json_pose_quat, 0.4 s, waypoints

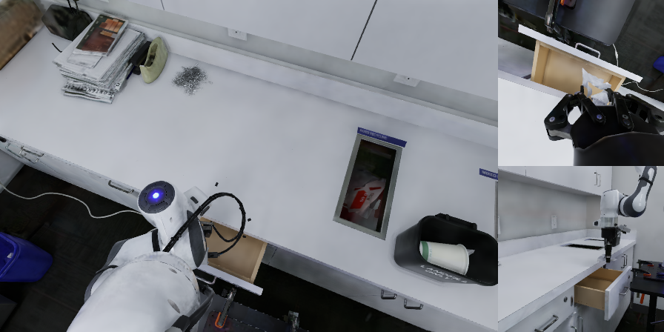R 324 251 40, -2 -2 -100, -33 95 -1, 52. Camera 220 33 867, 41 15 -90, 33 -95 -1
{"arm": {"position": [0.324, 0.251, 0.040], "rotation": [0.009, 0.165, -0.986, 0.009], "gripper": 0.052}}

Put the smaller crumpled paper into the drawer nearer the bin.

{"arm": {"position": [0.331, 0.271, -0.079], "rotation": [-0.002, 0.192, -0.981, 0.005], "gripper": 0.013}}
